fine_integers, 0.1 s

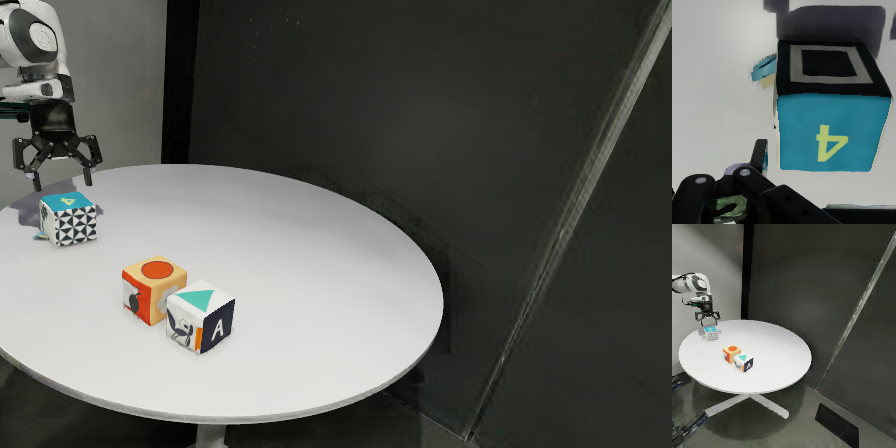R 580 375 103, -8 -35 -93, 97 -23 0, 83. Camera 97 -468 534, 82 40 -42, 51 -83 20
57951,37524,10279,22679,17851,-4131,8338

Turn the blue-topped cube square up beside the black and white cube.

58308,37804,7249,22704,17820,-4095,8375
